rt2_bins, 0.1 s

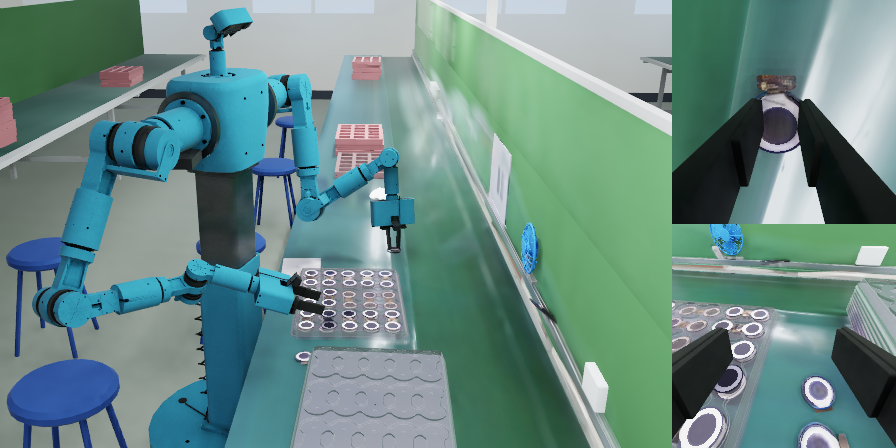R 367 -236 130, 84 43 -34, 46 -89 0, 68. L 375 452 23, 12 -17 -98, -85 -53 -1, 23. Camera 938 -1680 900, -32 88 -34, 94 34 0

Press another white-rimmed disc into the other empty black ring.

0 128 128 128 128 128 128 16 128 128 127 128 128 128 176
